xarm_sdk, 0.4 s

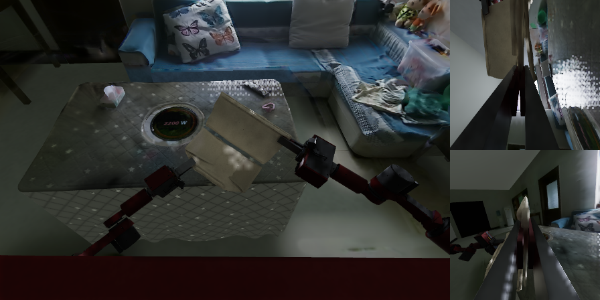R 516 -173 242, 51 83 20, 86 -48 -18, 4. L 510 115 126, 62 -77 15, 32 8 -94, 3. Base. Head 0 52. Camera 94 0 722, 62 0 -78, 0 -100 0
right.set_servo_cartesian([515.8, -173.4, 241.6, -41.8, -74.1, -78.6])
right.set_gripper_position(35)
left.set_servo_cartesian([510.4, 115.3, 125.9, -81.0, 17.1, -138.4])
left.set_gripper_position(26)
base.move(0.0, 0.0, 0.0)
head.move(0.0, 51.9)

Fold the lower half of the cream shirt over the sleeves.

right.set_servo_cartesian([496.2, -148.2, 234.2, 65.6, -63.9, -183.5])
right.set_gripper_position(0)
left.set_servo_cartesian([525.6, 100.1, 129.7, -87.4, 14.4, -132.3])
left.set_gripper_position(0)
